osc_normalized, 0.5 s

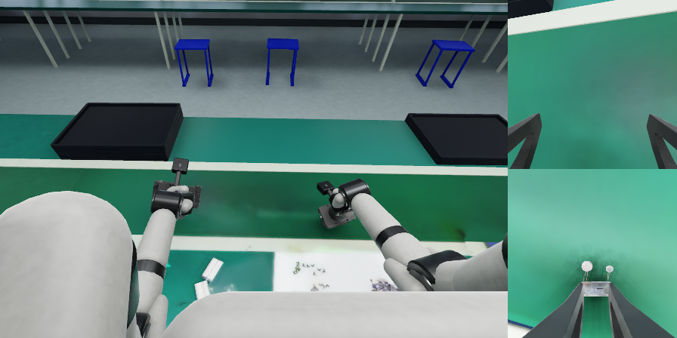R 528 -194 15, 26 9 -96, 31 -95 -1, 21. L 580 295 108, 71 16 -68, 1 -97 -23, 89. Base. Camera 63 59 741, 70 -1 -71, 0 -100 1

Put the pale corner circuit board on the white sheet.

[-0.011, 0.006, -0.009, 0.003, 0.003, 0.000, 0.21, 0.000, 0.000, 0.000, 0.000, 0.000, 0.000, -0.99, 0.000, 0.000, 0.000]
